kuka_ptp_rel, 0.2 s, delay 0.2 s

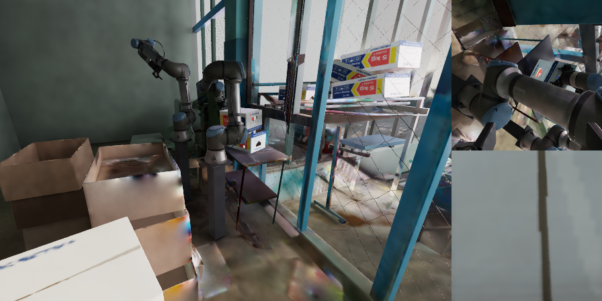R joints -20 -105 -94 -91 73 153, 364 85 809, 16 -42 -89, -98 -19 -8, 88. L joints 31 -95 -53 -170 86 75, 5 593 1177, 47 -58 -66, 55 -40 74, 88. Camera -677 -1432 1173, 53 78 -34, 83 -56 0

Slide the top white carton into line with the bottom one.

R: PTP_REL {A1 0.53, A2 -1.04, A3 1.78, A4 -0.92, A5 0.19, A6 0.52}
R: GRIP(87.3)
